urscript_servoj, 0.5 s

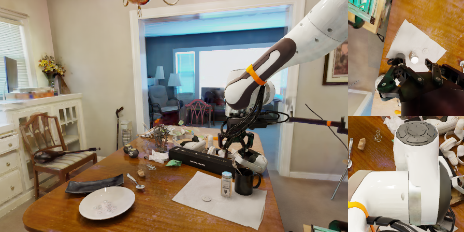R joints -22 -11 -14 -143 -4 134 26, 367 -268 203, 0 0 -100, 86 50 0, 67. Camera 225 542 535, 45 -87 -20, -89 -46 -1
servoj([-0.3893, -0.1970, -0.2411, -2.4899, -0.0666, 2.3323, 0.4558])
rq_move(60)

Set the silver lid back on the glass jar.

servoj([-0.3856, -0.2044, -0.2455, -2.4942, -0.0703, 2.3285, 0.4599])
rq_move(62)
